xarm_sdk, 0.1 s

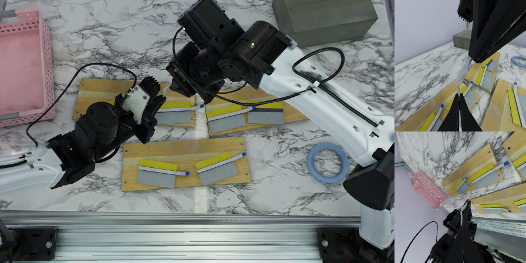R 306 26 212, 9 57 -82, -57 -65 -51, 1. L 303 60 137, 67 -66 -35, -71 -70 -3, 4. Camera 8 -10 849, 30 -1 -95, 0 -100 1
right.set_servo_cartesian([306.3, 25.9, 211.6, -148.0, 15.0, -32.0])
right.set_gripper_position(6)
left.set_servo_cartesian([303.3, 60.2, 137.4, -175.1, -69.3, -49.9])
left.set_gripper_position(37)

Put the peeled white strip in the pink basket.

right.set_servo_cartesian([306.6, 20.0, 216.7, -148.1, 15.0, -32.0])
right.set_gripper_position(165)
left.set_servo_cartesian([307.6, 56.0, 152.0, -174.7, -72.0, -50.3])
left.set_gripper_position(0)
